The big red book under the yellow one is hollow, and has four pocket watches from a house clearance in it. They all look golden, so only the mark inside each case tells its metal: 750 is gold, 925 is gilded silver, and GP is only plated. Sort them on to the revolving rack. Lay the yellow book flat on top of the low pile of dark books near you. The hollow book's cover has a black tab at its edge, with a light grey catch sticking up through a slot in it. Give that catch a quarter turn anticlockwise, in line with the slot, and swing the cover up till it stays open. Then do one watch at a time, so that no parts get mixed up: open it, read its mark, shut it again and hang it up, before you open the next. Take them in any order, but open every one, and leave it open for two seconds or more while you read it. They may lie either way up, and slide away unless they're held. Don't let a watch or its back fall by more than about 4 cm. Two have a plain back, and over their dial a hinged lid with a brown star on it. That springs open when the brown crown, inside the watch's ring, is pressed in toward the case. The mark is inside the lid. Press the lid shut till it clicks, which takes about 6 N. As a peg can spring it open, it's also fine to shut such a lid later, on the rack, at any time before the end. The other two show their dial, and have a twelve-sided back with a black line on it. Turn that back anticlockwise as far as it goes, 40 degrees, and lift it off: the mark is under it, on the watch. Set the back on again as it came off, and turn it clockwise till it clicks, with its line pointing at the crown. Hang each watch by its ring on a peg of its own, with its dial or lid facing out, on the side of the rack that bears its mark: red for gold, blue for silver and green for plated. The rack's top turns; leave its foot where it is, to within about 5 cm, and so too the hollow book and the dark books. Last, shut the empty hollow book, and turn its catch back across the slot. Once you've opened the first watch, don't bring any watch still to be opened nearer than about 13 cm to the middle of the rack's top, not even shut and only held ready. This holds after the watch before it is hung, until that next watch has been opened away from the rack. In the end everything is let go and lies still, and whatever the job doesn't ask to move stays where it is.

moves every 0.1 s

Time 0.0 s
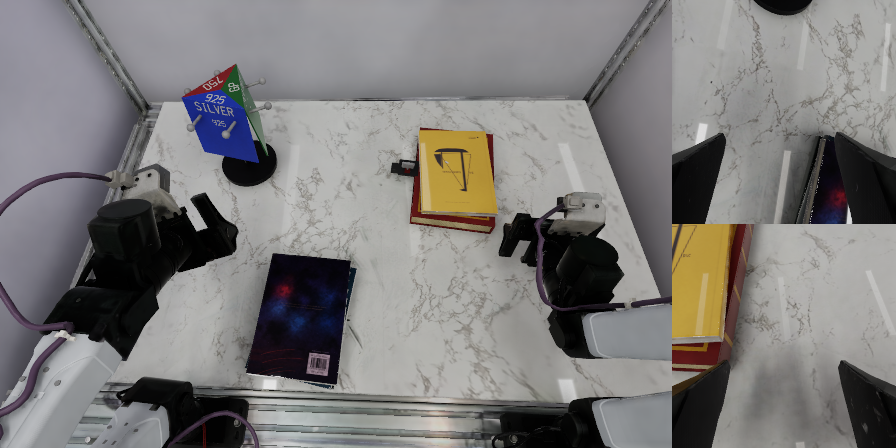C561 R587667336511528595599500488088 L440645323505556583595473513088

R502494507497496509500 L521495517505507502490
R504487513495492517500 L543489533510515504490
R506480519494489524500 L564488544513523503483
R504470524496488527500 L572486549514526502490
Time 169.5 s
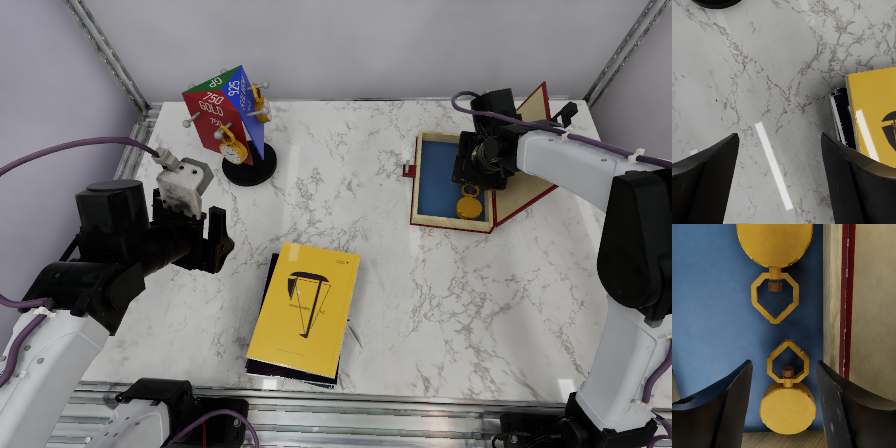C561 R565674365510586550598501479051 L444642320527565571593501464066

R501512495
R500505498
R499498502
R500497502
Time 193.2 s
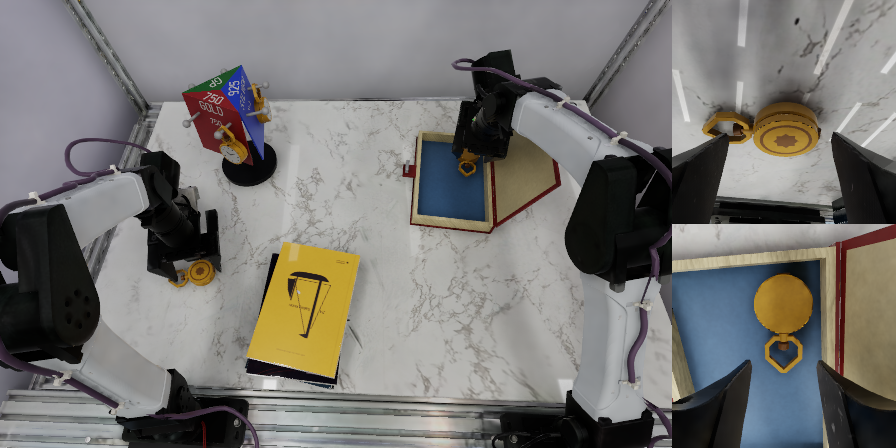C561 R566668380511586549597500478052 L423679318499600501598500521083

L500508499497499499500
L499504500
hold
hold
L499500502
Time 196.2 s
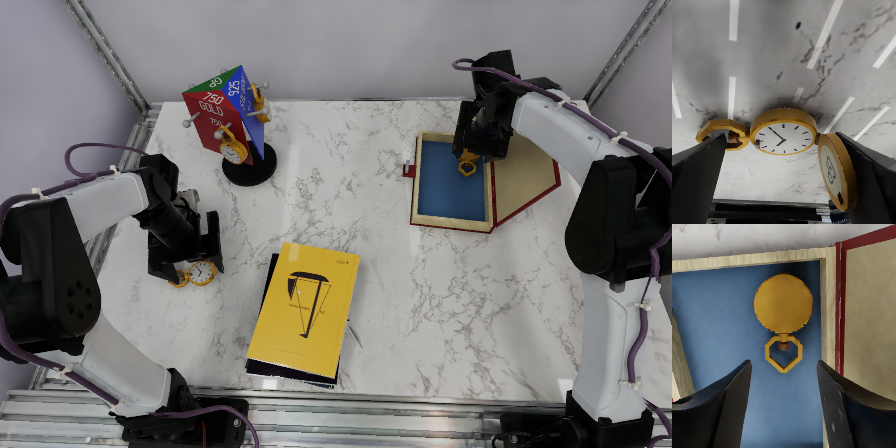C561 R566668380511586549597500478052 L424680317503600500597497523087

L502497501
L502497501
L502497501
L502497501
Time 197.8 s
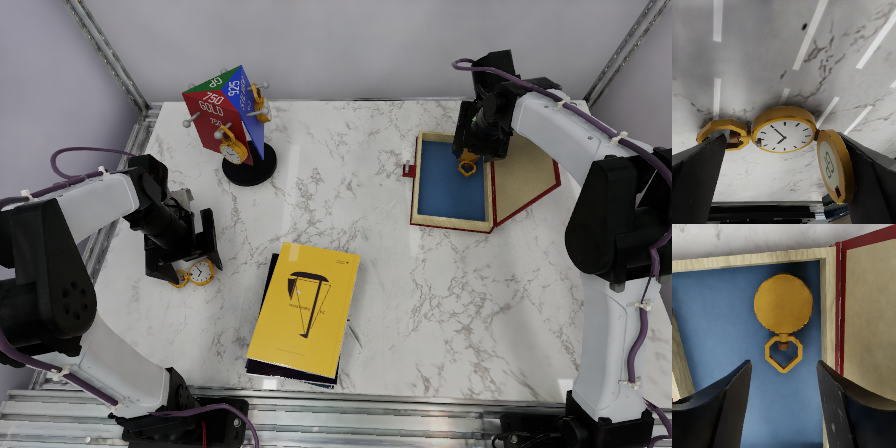C561 R566668380511586549597500478052 L423679318512599503595488528087

L503493500506501477500
L501493502507504477500
L499493501507505477493
L497494500507505478493
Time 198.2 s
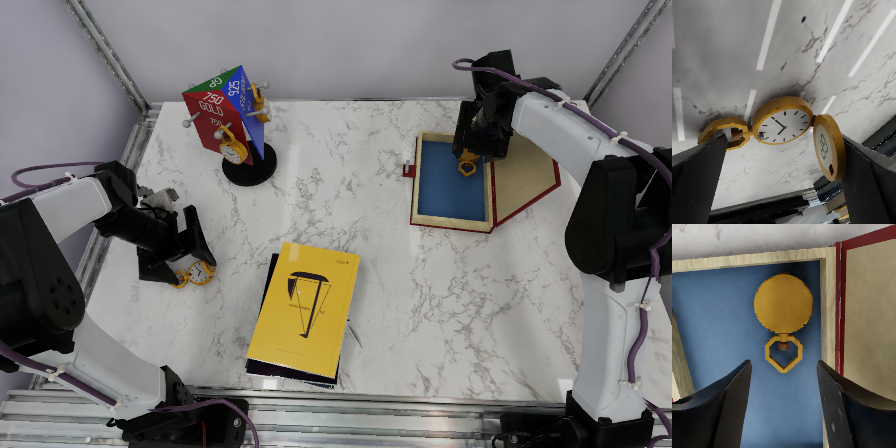C561 R566668380511586549597500478052 L422677318533594509589466529083

L495495499508505479484
L494496499509506479489
L491502499507506487480
L490506501505506495487
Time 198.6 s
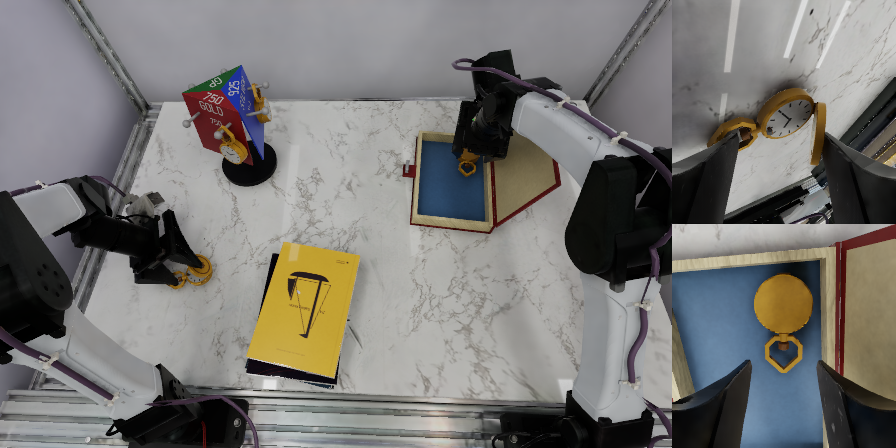C561 R566668380511586549597500478052 L420676317548587513582450528066

L489508500503506501479
L489508501503505502488
L488509501502504503481
L488509501502504503489
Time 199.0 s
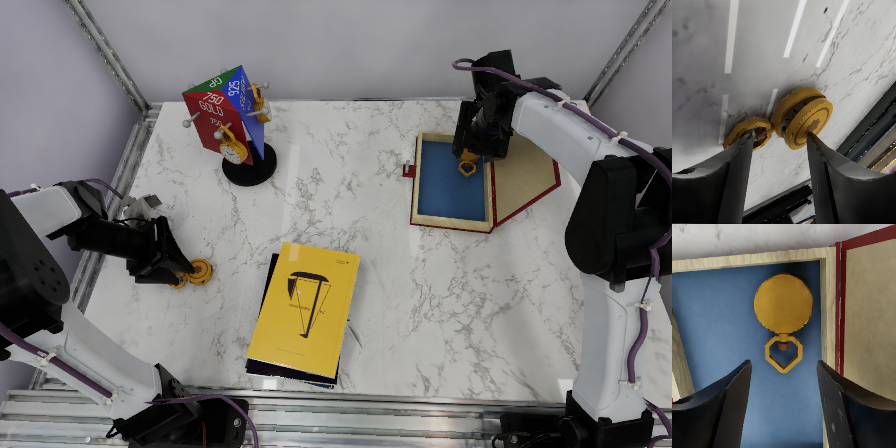C561 R566668380511586549597500478052 L417678316550586513582448526039

L488509501502504504489
L489508501502504504495
L492510499500503507495
L496511497498503511500
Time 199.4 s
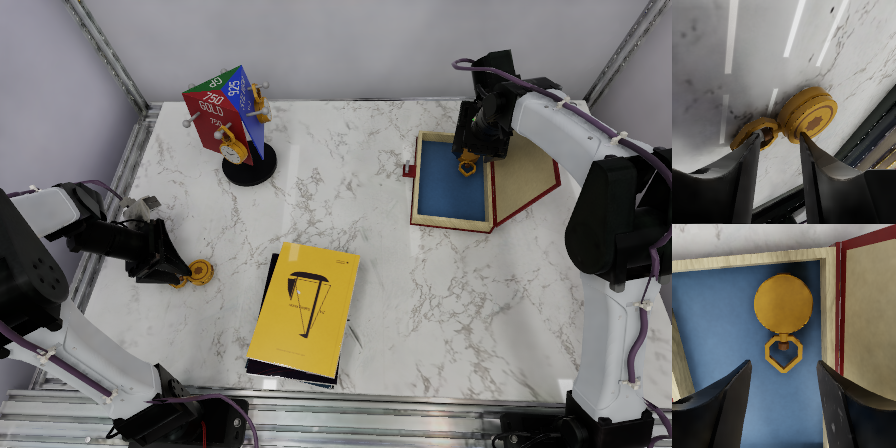C561 R566668380511586549597500478052 L417678316550585513582448525031

L495511498496502517500
L494512498494502523500
L492512497493502528500
L492512496492501530500
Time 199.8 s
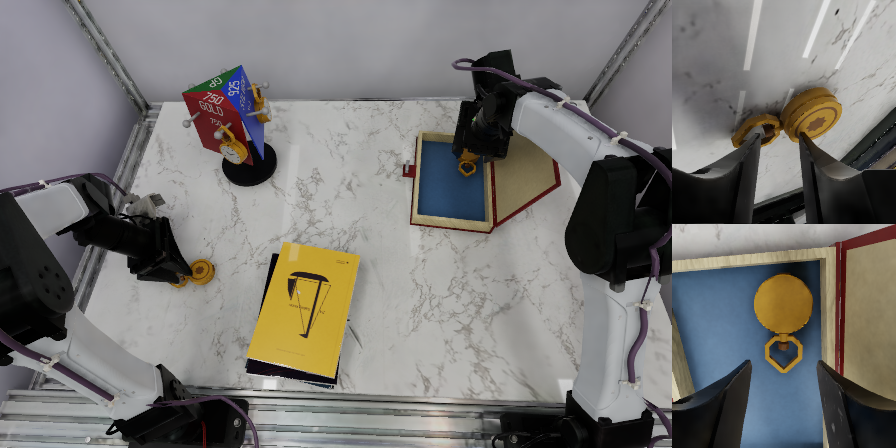C561 R566668380511586549597500478052 L417678316538592510588461526030

L492517494491501529500
L491521492490500528500
L492522491491500521500
L492525490492500517500
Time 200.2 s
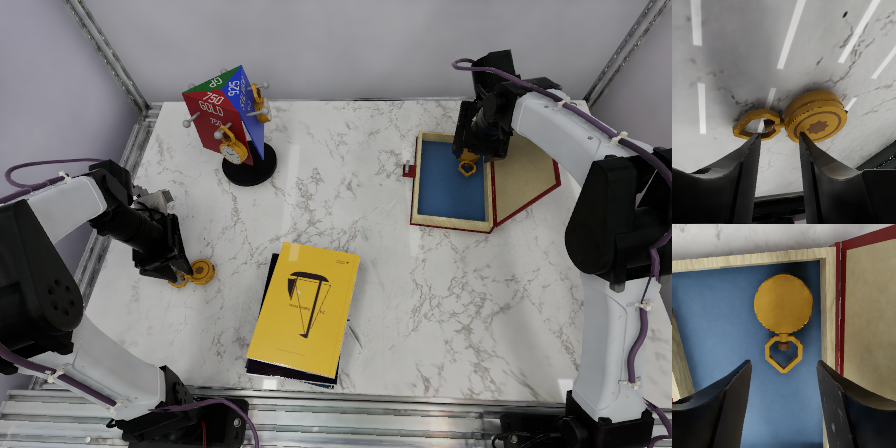C561 R566668380511586549597500478052 L417677316520598505594479527030

L493529489493500514500
L493532488492500513500
L493534487492501513500
L494533487492501509500
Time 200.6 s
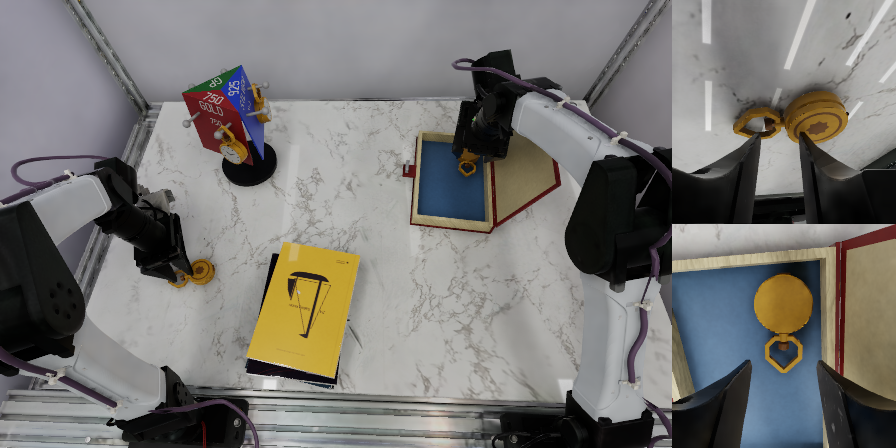C561 R566668380511586549597500478052 L417677316516599504595484527030

L495531487492502506500
L495530488493502505500
L495530488493502506500
L496529488494502506500
L496529488494502506500
L496530488493502506500
L496531487493502505500
L496531487493502505500
L496530488493503506500
L496505492494502505500
L496480496495501505500
L497460500499504506500
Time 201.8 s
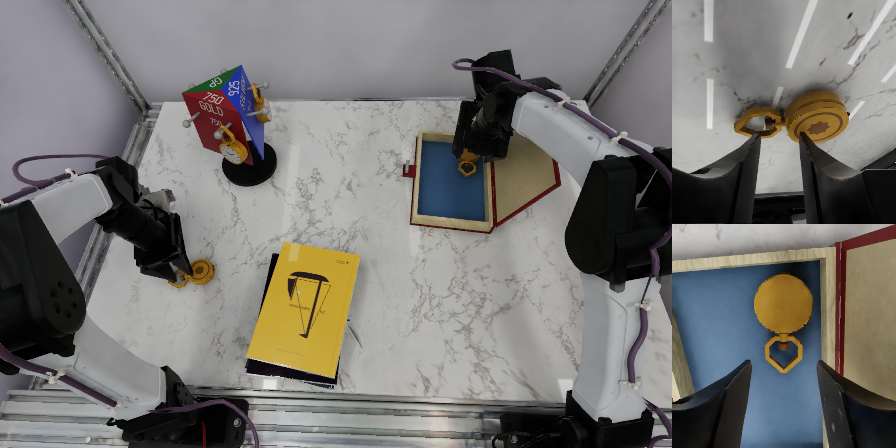C561 R566668380511586549597500478052 L416676316514599502595486527030

L498439505504506506500
L506422514512510503500
L512411517518512502500
L515410516519514501500
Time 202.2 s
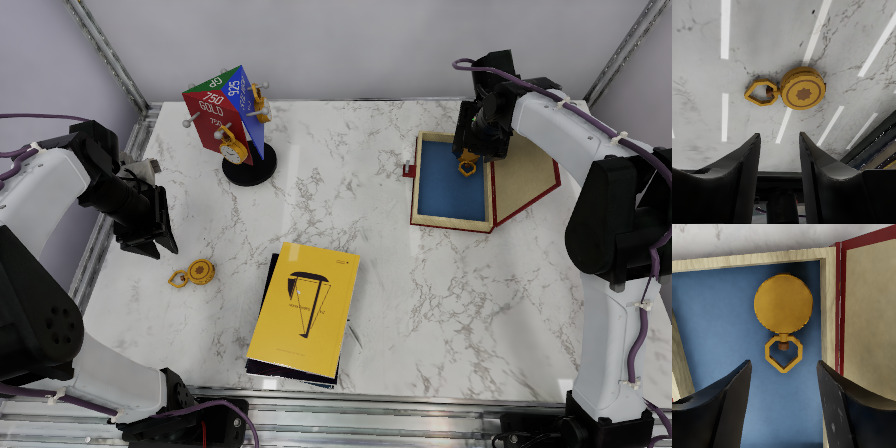C561 R566668380511586549597500478052 L415656322509599513597488520030

L517414514519515501500
L516423516518515501500
L515429520518515501500
L514436529519515502500
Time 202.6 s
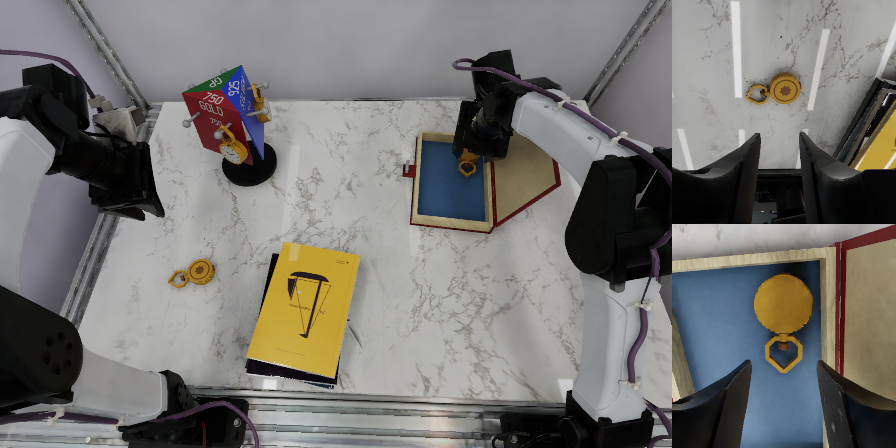C561 R566668380511586549597500478052 L418635330509595531599488506030

L513441536520515502500
L511448550522516503490
L509455562523516503490
L508465572523516503484
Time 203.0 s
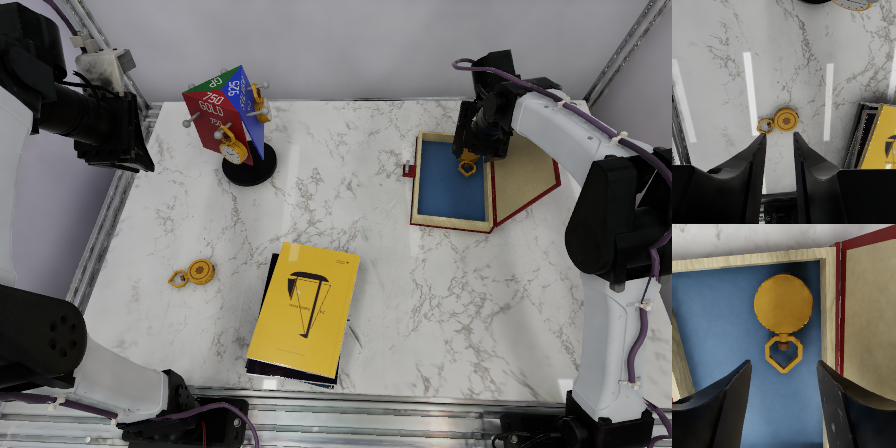C561 R566668380511586549597500478052 L419620344511587548599492493020

L508468579525516504491
L507469583526516504489
L507468584527515505495
L506478577524512504490
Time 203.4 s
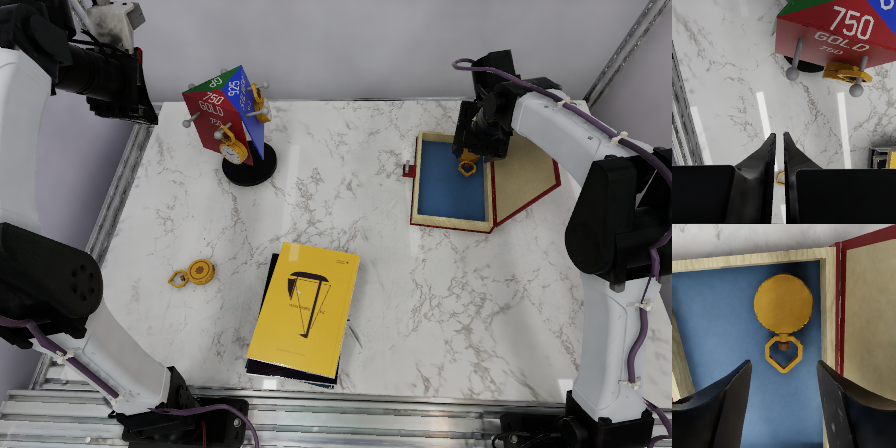C561 R566668380511586549597500478052 L419617366514578561598497481004

L506489569520510503494
L508510549511507502500
L510525535505505500500
L510516521504503500500
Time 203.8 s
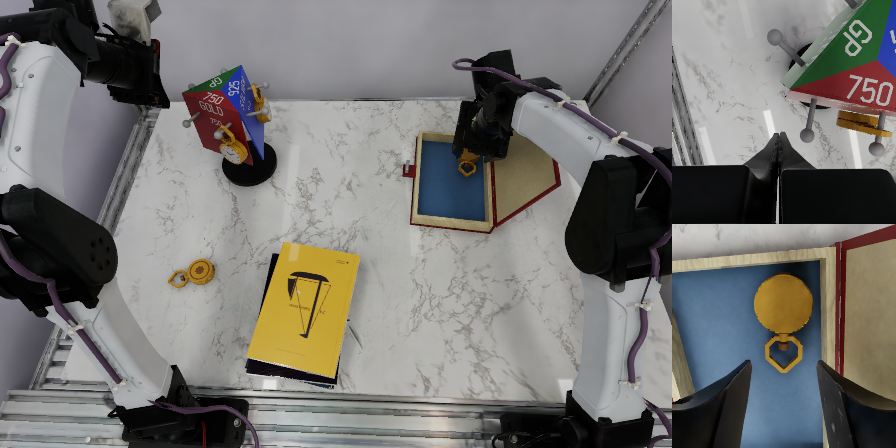C561 R566668380511586549597500478052 L419623378516575564597499476000

L510506513504503500500
L508496510505503500500
L507492509506502500500
L508493508505502500500
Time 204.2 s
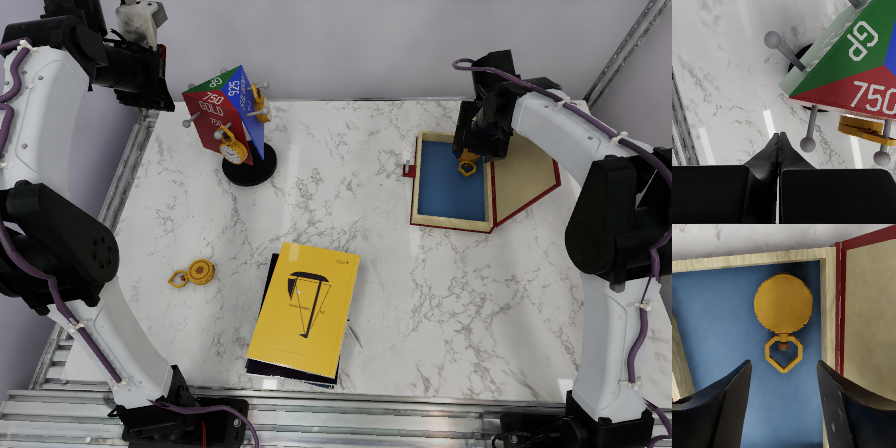C561 R566668380511586549597500478052 L419625379516575564597499476000

L508494508505502500500
L507494506504502500500
L505495503503502500500
L503495501
